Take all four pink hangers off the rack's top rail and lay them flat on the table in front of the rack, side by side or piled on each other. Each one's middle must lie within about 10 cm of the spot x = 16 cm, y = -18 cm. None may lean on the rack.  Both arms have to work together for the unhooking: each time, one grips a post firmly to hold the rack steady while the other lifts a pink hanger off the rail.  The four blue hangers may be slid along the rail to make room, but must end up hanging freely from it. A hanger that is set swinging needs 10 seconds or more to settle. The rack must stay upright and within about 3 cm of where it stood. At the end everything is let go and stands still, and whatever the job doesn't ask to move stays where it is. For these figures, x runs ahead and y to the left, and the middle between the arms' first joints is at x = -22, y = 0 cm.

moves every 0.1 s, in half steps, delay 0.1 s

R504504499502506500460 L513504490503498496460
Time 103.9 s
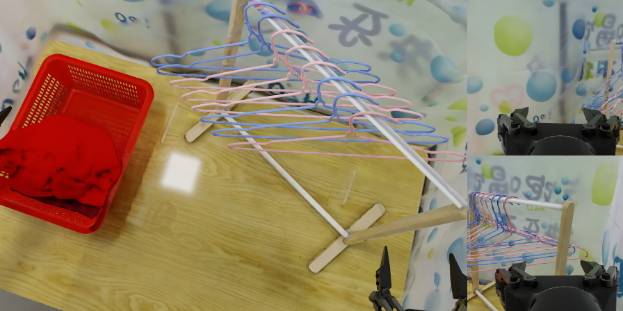C576 R565650257513526596599498487090e522644099 L410646317560526576578503438090e336655182

R508508499504510499460 L526510483505496489460
R512512497506516503460 L557516471506498483460e515494458
R520516495508522503476e471512498 L574514466508498481460e517494460
R526516497508530503488e469522506 L604512465503504479470
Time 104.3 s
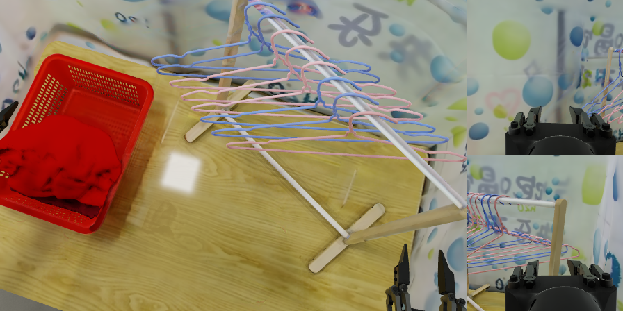C576 R569651256525522594597498475041e518646100 L418648313559515579580499440035e340658179

R530522496507534505500 L622502474503506479484
R532512500509534505500 L630486490502512484500
R539506503507534505500 L631480498500518488500
R539498505507536505500 L626474506501518494500e518548613
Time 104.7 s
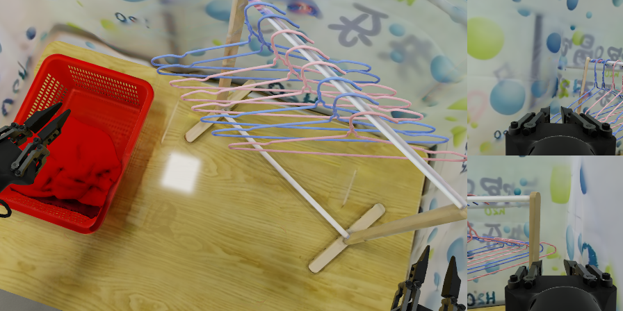C576 R577655255545520587589501454037e513653103 L440647310565508576576491436019e345664184

R535490510508536503500 L624478508499518496500e523542620
R512480513514532496500e489554554 L628476504503518494500
R492472515519528492500e482546549 L625480502503516492500
R454476516523516487500 L626486494503514492500
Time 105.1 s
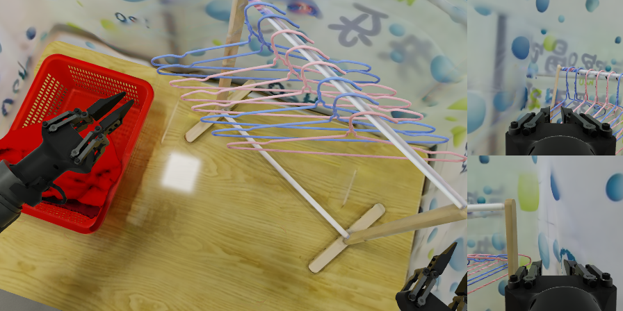C576 R583652255566513574574503433037e510664113 L465642312574504567567489427019e352673205

R429476515526506483500 L625486488505514491500e560526573
R427488513522500483500 L626492478507512489500e560522559
R435498512516498486500 L622496474507510489500
R455498514513498488500 L622502462505510489500
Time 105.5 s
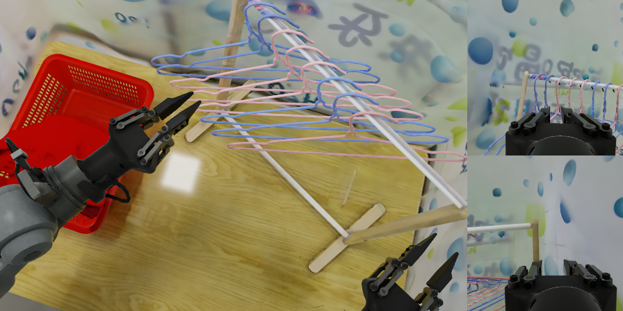C576 R572645257570490570571505430037e505667115 L490639309579496561560488421019e366679218

R468498518509498491500 L620500461507508489500
R488496518505498493500 L621504454506508487500
R500496516 L619504455506506487500
R503496510 L606508460505506489500e558504531
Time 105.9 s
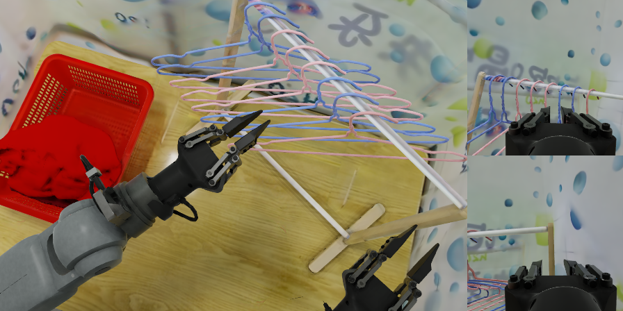C576 R567644260569482571572505431037e504668117 L514638301581485556555487417019e381683222

R502496504 L593506468503504492500e548498542
L572504483503502496500
L561502488504504498500
L536502501e517492540
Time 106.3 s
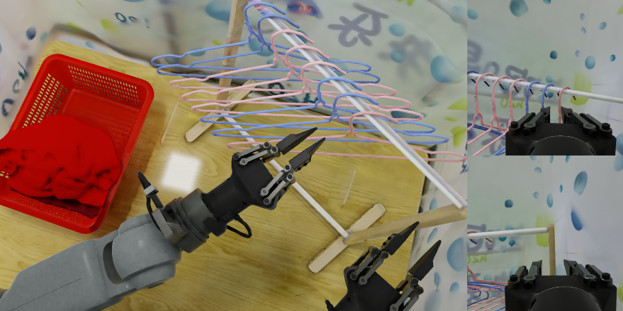C576 R567644261568481570572505431037e504669118 L533638295582478554552486416019e392683228

L525500505e504488548
L511500505
L504500499
L500504500
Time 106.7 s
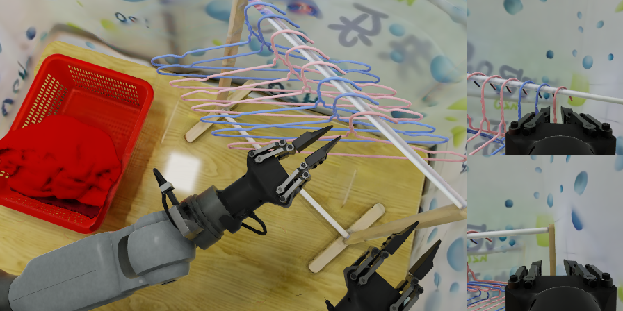C576 R567644261568481571572505431037e505669118 L535638296582478553551487415019e394682233

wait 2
R505498505 L507502505
R512498513 L511500509
R521494520 L522494513
R525492525 L528492517e516484550
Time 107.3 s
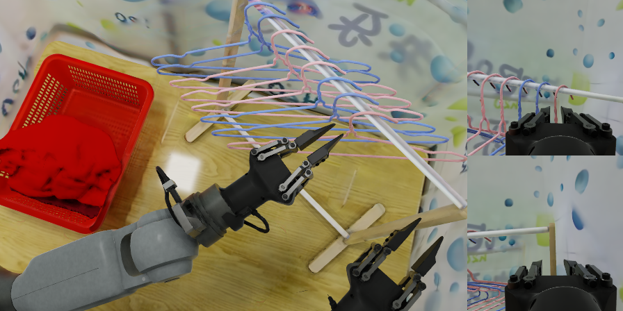C576 R569644263568482571572505431037e506670120 L537638297582478553551487415019e395681235

R523490523 L526494517e509480557
R519490520 L520496514
R514494514 L515500508
R509494509502502500500 L513498506e502486532
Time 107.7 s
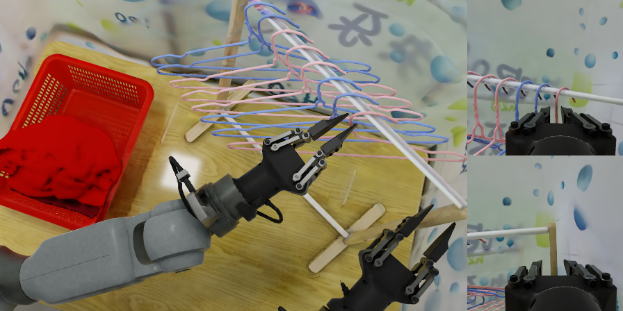C576 R573643267568482571572505431037e508673125 L541637300582478553552487415019e398679242

R505498505 L508498501e498488529
hold
hold
hold
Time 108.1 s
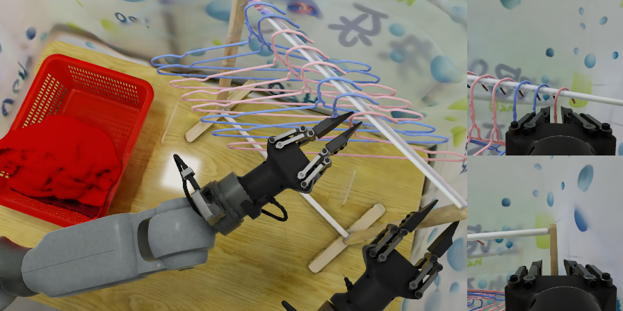C576 R574642268569481570572505431037e509674126 L543637300582478553551487415019e398677245

hold
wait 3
R500500498500500500463 L498500500500500500481
R500498500500500500463 L498500500500500500481
R500498500500500500475 L500500500500500500490
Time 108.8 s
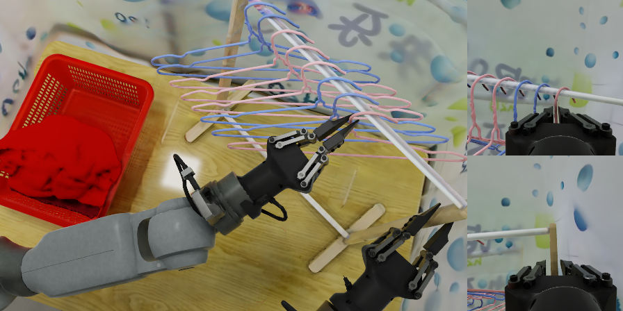C576 R574643268569481570572505431010e509674126 L543637301582478553551487415005e398677245

R500498500500500500491
R500498500500500500491
R500498500500500500491
hold
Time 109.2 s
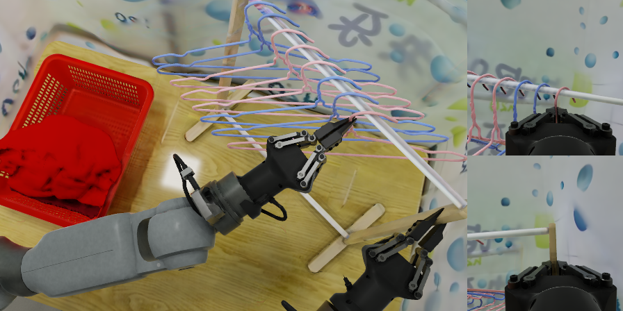C576 R574643268569481570572505431010e509674126 L543637301582478553551487415005e398677246

hold
L498492500
L494486501
L486476502
L478470505e480484531
L468464504e470482536
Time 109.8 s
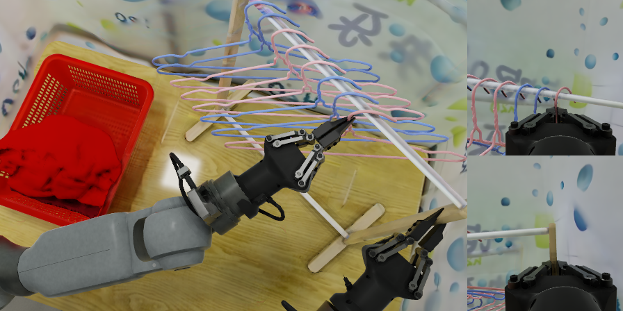C576 R574643268569481570572505431010e509674126 L540634301582479554552486416005e396677247

L464462501
L456464500
L446466505
L454476504
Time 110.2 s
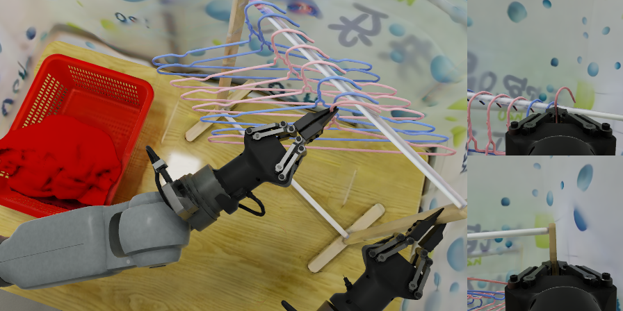C576 R574643268569481570572505431010e509674126 L533629302582479553552487415005e390675250

L466484500
L482492500
L492494499
L498496498
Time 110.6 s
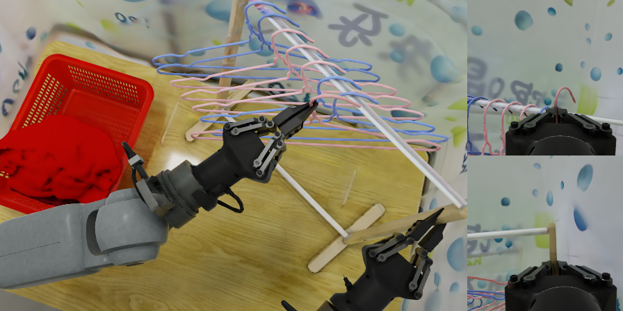C576 R574643268569481570572505431010e509674126 L527627302582478553552487415005e384674250

hold
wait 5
L493512495494500503497
L485524492490502503497
L474540487484502504497
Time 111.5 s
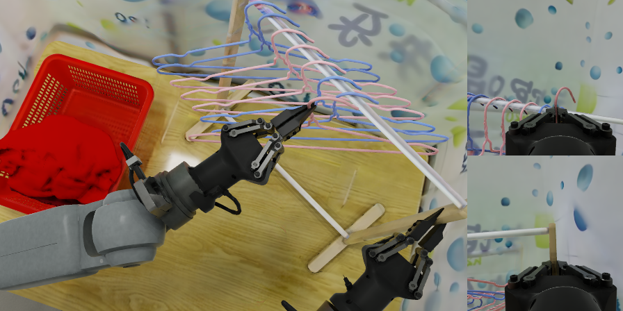C576 R574643268569481570572505431010e509674126 L526629301582481553551484415005e382674249

L466554486479504507497
L458574483471504510497
L450586484467504512497
L454594486465504512497
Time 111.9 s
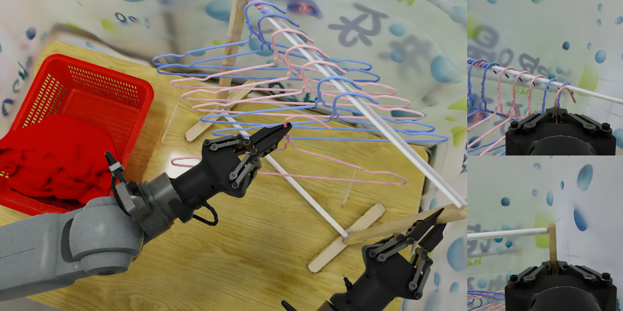C576 R574643268569481570572505431010e509674126 L519642298585495553550473418005e375675244

L459594491465504512497e464506454
L468600490463504513497e476508455
L472602489463502511497
L484608486463502511497
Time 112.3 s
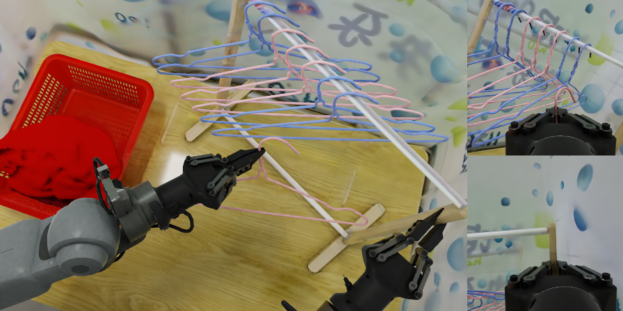C576 R574643268569481570572505431010e509674126 L512661295586516548550456425005e368676236

L492614481463502511497
L501612476463500509497
L507612473461500507497
L514608470461500507497
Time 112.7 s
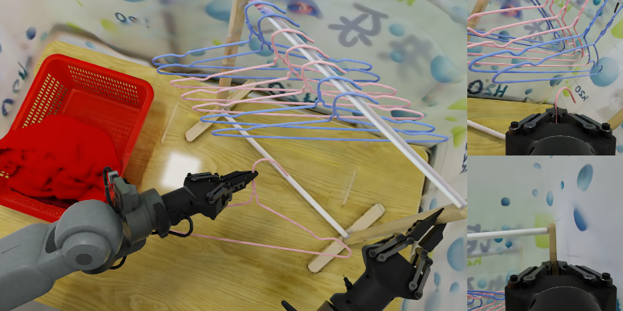C576 R574643268569481570572505431010e509674126 L511685289586535538552438440005e367677230

L515606472461500507497e518506500
L516600468461500507497e517504508
L514598470463500509497
L516594468463500509497
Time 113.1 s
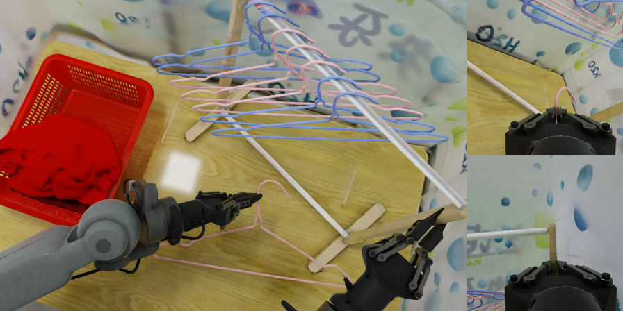C576 R574643268569481570572505431010e509674126 L514703283584546527554427457005e371679229

L514594470461500509497
L511594474465500509497e517498526
L510590481469500508497e511494539
L504586485477502507497
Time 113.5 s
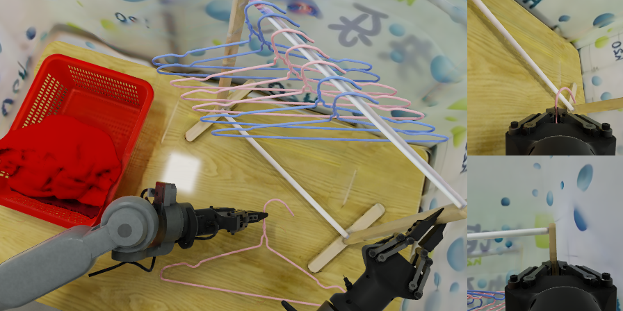C576 R574643268569481570572505431010e509674126 L517722276582557511558421479005e377680230

L504578487482500504497
L505562489488500503497
L503550492492500503497e502490530
L502534498e495486537
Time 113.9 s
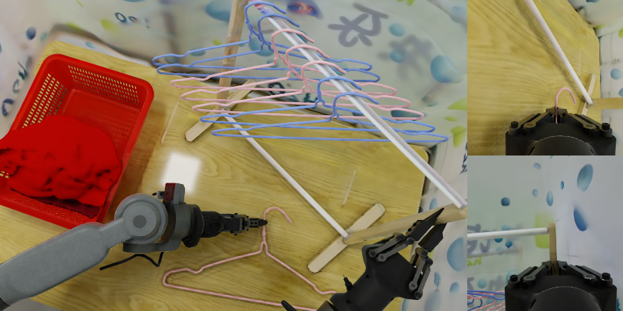C576 R574643268569481570572505431010e509674126 L518733274581558506559420486005e379680233

L496530501
L498516500
L498508500
L500504500
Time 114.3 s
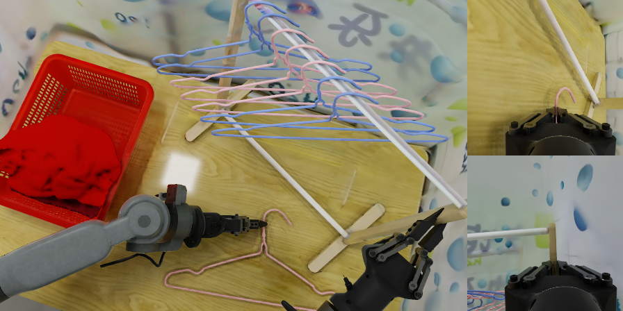C576 R574643268569481570572505431010e509674126 L518737274581559506559420487005e378679237

L500504500
L500504500
hold
hold
hold
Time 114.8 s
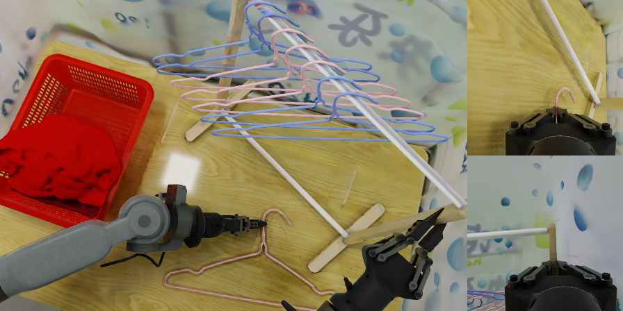C576 R574643268569481570572505431010e509674126 L518737274580559506559421487005e378679237

hold
L500500500500500500515
L500498500500500500515
L488488500502500498512
L477476497506498497500e463488509
L473462497513494490500e447486495
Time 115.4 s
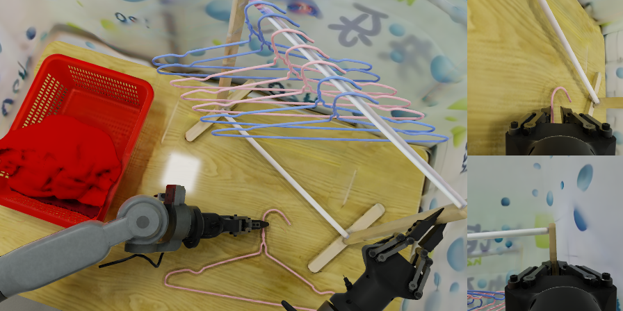C576 R574643268569481570572505431010e509674126 L517736274581559507559420486018e376678236

L479450491518492486500
L484448484524490481500
L488444485529488478500
L492448485529486478500
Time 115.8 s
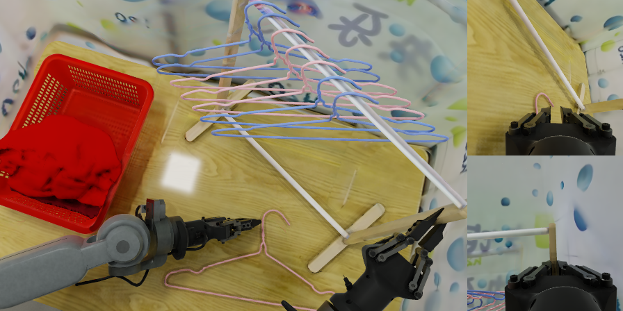C576 R574643268569481570572505431010e509674126 L513727274586547522551417477018e367677232

L494448487529486478500
L495450489529486478500
L495452491527486478500
L495450493527486478500
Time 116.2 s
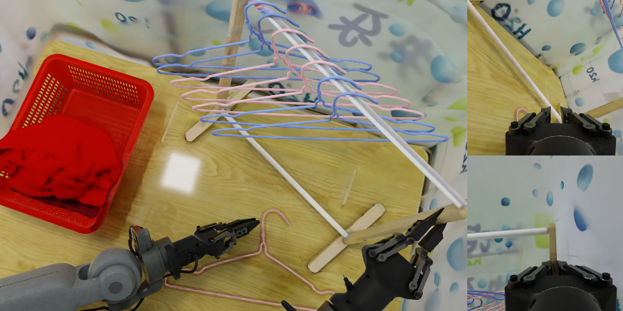C576 R574643268569481570572505431010e509674126 L511714273588522542539417461018e362677222

L496448497530486480500e506510453
L492450499530486482500e508510455
L488448503530486480500
L483448510532486484500
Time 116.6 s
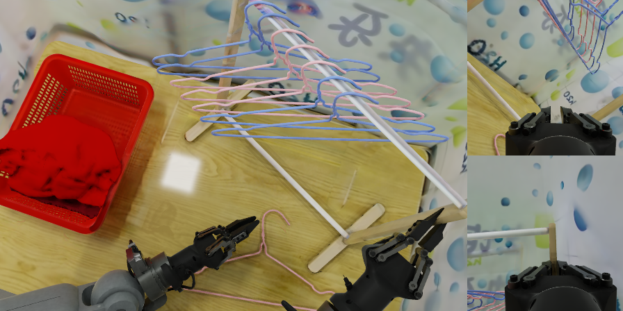C576 R574643268569481570572505431010e509674126 L510701273585497553531422445018e364679215

L481448512534486486500
L477444513535488488500
L473446513535488491500e513506458
L470446518538488497500e510504452
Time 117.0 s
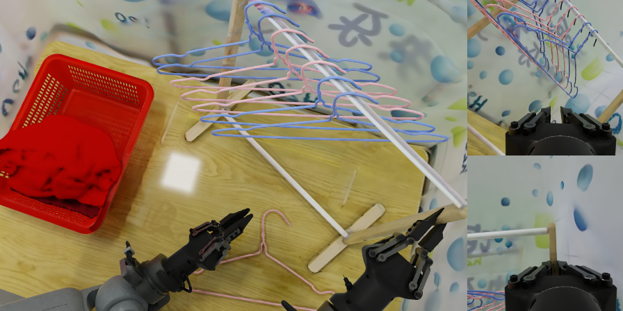C576 R574643268569481570572505431010e509674126 L507691275579477556530434431018e365679212

L465452523536488499500
L468444532537490505500
L472438536538492511500e494498487
L487414554534490516500e500500488
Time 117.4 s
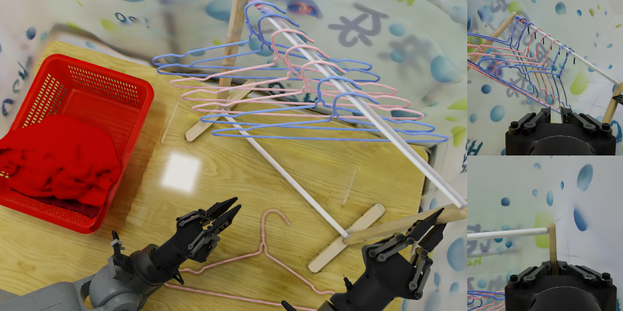C576 R574643268569481570572505431010e509674126 L501678280577462552537461416018e365680209

L498404567529488521500
L519390574521488520500
L532390577511488521500
L546390573505490520500
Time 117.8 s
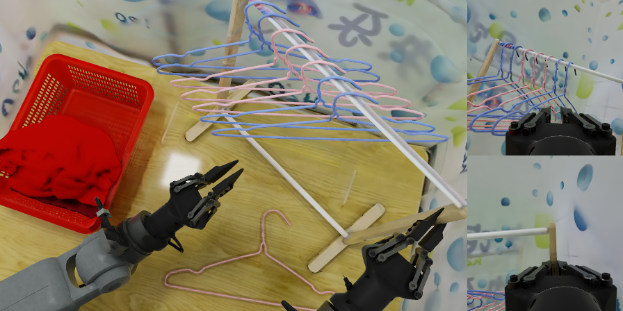C576 R574643268569481570572505431010e509674126 L504663293579468553548478415018e367680212

L550390572504490516500
L549406564502492514500
L544424557500494512500
L534444546499494508500
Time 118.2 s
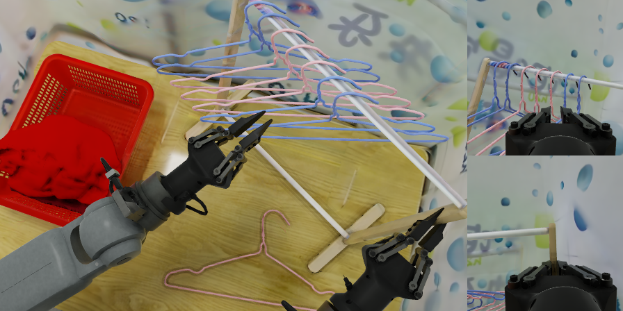C576 R574643268569481570572505431010e509674126 L514646307579478557555486418018e379682224

L531458536
L523478523e518490546
L514494518498498502500e502488544
L507500509
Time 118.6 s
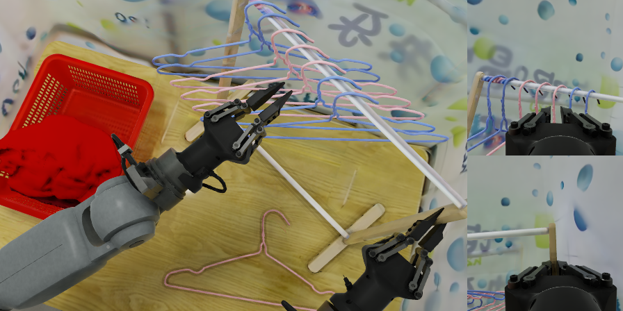C576 R574643268569481570572505431010e509674126 L520638313578480559558487419018e386681233

hold
L498504500
L498504500
hold
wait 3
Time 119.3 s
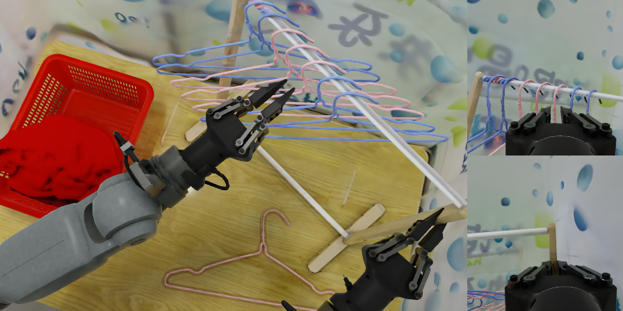C576 R574643268569481570572505431010e509674126 L521638314578481559558487420018e387681235

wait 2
L509496507
L518494516
L525494523
L529496523e515486542
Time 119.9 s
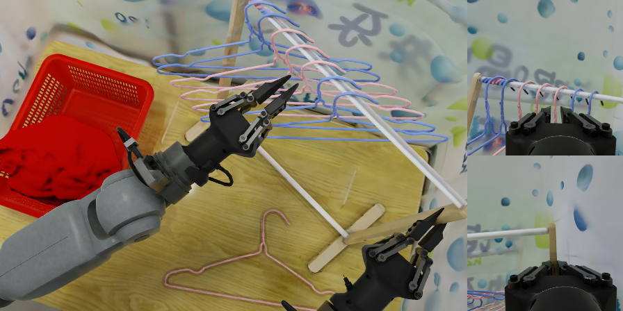C576 R574643268569481570572505431010e509674126 L523637316578481560558487420018e388680238

L524498517e508484543
L518498514
L509502509
L505500505
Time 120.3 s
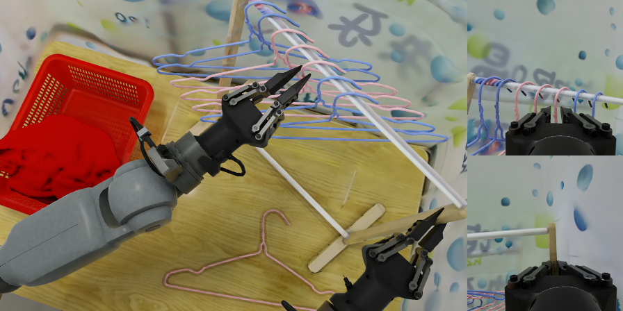C576 R574643268569481570572505431010e509674126 L526637318578481559558487420018e390678243

hold
hold
hold
L502498500500500500482
L500498500500500500482
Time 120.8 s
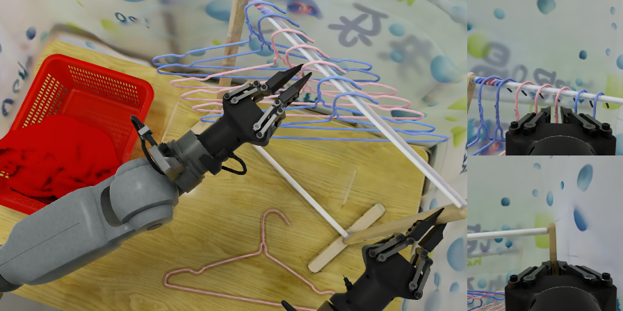C576 R574643268569481570572505431010e509674126 L527637319578481559558487420014e391678243

L500500500500500500491
hold
hold
hold
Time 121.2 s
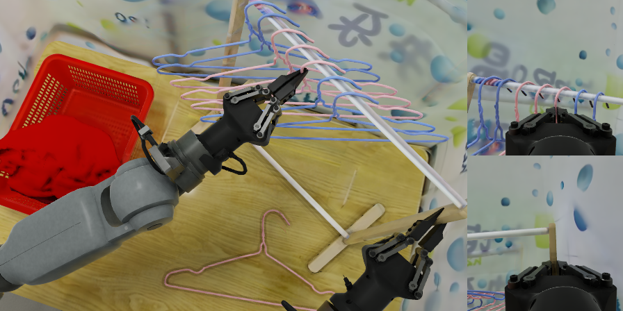C576 R574643268569481570572505431010e509674126 L527637319578481559558487420005e391678243

L496492501
L494486501
L486476502
L478472503e475486523
L466466504e465484527
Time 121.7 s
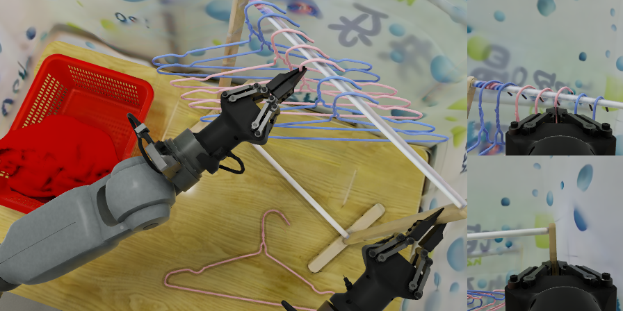C576 R574642268569481570572505431010e509674126 L525635319578482559558486420005e390678244

L464464501
L454466502
L444468505
L452478504
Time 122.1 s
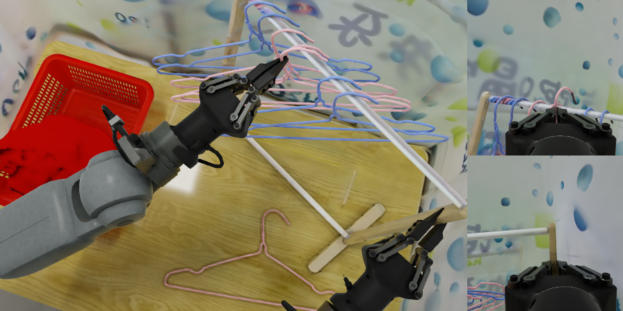C576 R574642268569481570572505431010e509674126 L516628320578482560558487420005e382675247

L464484501
L482494498
L492496499
hold
